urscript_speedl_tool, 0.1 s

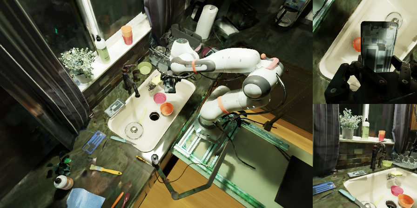R 91 998 773, -14 98 -12, -99 -15 -4, 78. Camera 1182, 0 85 52, 100 0 0

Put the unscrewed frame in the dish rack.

speedl(in_tool([-0.132, -0.046, -0.028, -0.04, 0.05, 0.29]), a=5)
rq_move(95)
